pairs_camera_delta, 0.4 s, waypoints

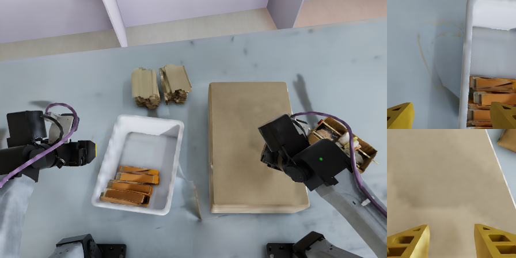R 230 67 686, 14 -2 99, 94 32 -13, 36. L -320 56 709, 13 -4 99, 99 0 -13, 60. Camera 858, -1 -45 -89

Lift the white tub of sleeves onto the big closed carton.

R: position x=-112 y=-5 z=+3 rotation rx=+4.2 ry=-1.4 rz=-1.0 grip=+1 | L: position x=+17 y=+5 z=+25 rotation rx=+3.1 ry=+2.2 rz=-0.2 grip=-9
